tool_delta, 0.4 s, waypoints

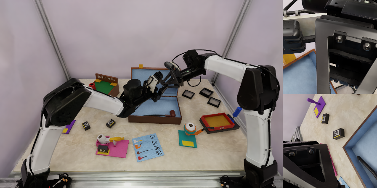R 121 418 569, -90 42 -12, 31 80 51, 42. L 113 415 564, 80 -9 60, 60 25 -76, 44. Camera 638, 1 65 76, 100 -1 0

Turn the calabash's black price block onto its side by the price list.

R499500483500500500501 L497498500501498500456
